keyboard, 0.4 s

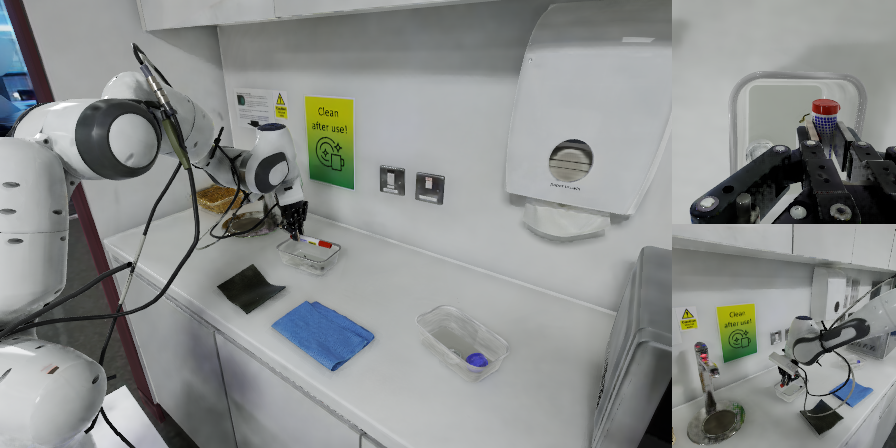R -122 498 981, 10 97 22, 48 -25 84, 17. Camera 574, -1 43 90, 100 2 0

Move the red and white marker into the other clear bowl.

> f18 x17
